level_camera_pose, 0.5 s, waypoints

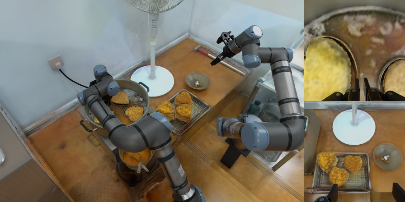R 386 842 997, -32 87 37, 72 -3 69, 87. L -291 1119 881, 0 100 0, 41 0 91, 11. Camera 1390, 0 78 63, 100 0 0
R596710499468587537572497569087 L427780470500600500541500591011

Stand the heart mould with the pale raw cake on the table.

L427784470500600500541500591011
